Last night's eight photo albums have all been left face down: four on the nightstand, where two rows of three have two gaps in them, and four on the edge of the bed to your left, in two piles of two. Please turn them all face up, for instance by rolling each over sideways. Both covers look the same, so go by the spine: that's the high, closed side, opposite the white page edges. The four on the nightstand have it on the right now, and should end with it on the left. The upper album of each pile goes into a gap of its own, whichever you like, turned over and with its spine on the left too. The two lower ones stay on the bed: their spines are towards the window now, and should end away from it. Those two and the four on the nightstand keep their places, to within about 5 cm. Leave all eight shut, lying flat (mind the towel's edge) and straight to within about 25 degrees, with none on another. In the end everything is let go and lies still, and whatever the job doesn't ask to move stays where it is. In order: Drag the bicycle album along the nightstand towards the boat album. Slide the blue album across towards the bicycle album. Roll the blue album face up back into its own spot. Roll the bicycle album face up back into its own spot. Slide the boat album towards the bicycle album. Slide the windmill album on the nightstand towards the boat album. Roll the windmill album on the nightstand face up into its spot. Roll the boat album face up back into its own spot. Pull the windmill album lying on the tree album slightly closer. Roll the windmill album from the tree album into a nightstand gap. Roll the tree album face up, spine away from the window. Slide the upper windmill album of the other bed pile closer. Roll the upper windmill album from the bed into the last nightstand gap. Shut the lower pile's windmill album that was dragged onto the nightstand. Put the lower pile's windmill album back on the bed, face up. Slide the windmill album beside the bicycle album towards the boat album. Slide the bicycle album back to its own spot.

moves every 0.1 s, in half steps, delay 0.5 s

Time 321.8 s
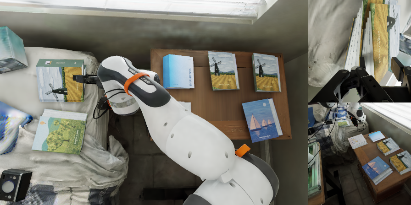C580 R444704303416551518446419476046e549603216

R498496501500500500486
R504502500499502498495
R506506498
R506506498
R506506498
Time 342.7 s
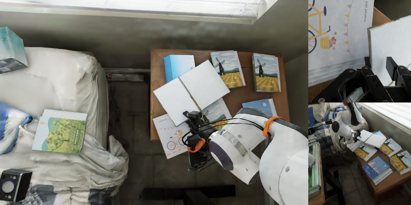C580 R552705267460574554484437576031e577549203

R548454507455578559500
R546462507453580560500
R543470511450582563500
R541476516450584563500
R540484525450584563500e526498494
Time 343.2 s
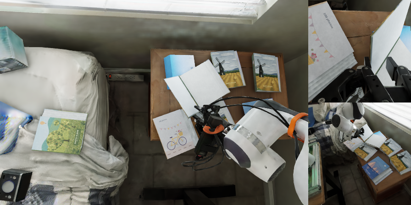C580 R560694271460574555536458583031e586543198

R540490529450584563500
R539500532449582561500
R538512536449580561500
R539526538452576558500
R540536542453572555500
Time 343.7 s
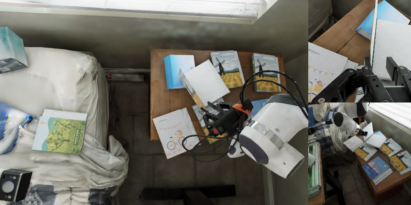C580 R569690275460573555583503556031e593542196

R539548538458566551500
R538554536460560546500
R534556532466552539500
R530556527469546536500
R523552521473538530500
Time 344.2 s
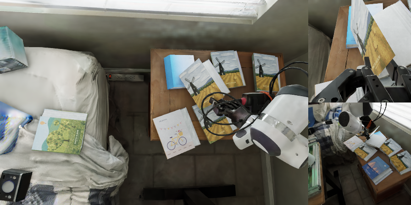C580 R577689282460573555589546504031e600544198

R519548514476534527500
R516540509478528522500
R514532503480524521500
R517520489486516512500
R519512477490508508500
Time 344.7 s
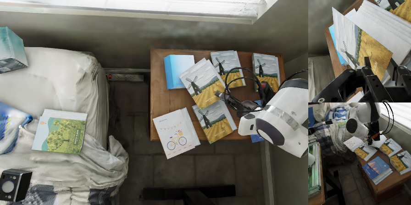C580 R584697288460573555569564466031e608551203

R525504464493504503500
R526498453494500502500
R517494457494498502500
R506490465
R495486476
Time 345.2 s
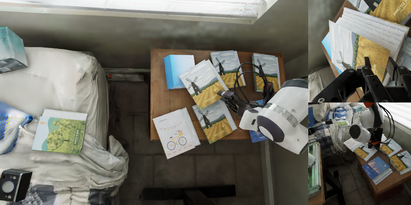C580 R589703288460573555556567452031e613556206

R489482483
R487482484
R489482483
R490484487
R492486490
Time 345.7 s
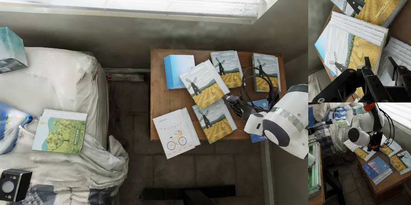C580 R594705284461574555555566449031e615556204

R494492496
R497498499
hold
R501504502
R501506504
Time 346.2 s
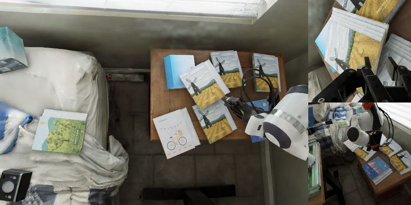C580 R592703283460574553556566450031e614555203

R503506503
R503506503
R503504503
R501504504
R501504504
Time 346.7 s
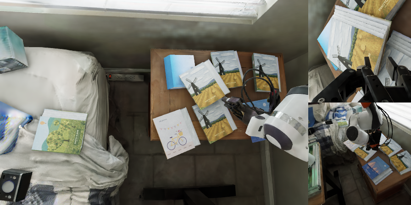C580 R591702282459574553555567450031e614553203

R501504504
R501504504
R501502504
R500502504
R500502504
R499504503
R501504502
R500504500
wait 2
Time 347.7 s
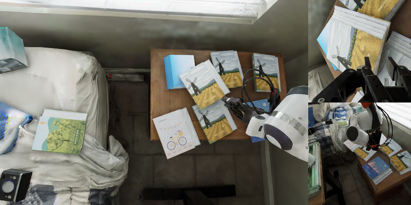C580 R592702282459574553556566450031e614553203

hold
hold
hold
hold
R500514504514514509534
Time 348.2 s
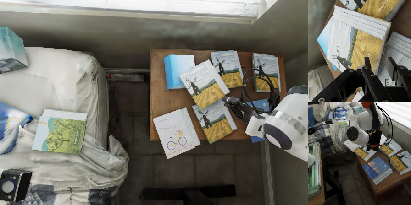C580 R592702282459574553555567450031e614554203

R499528509527528519534
R498538516538540526532
R500548517543544528523
R500546517533532517514
R500542517520520507500
R492526529511510500500
R484512547505504496500
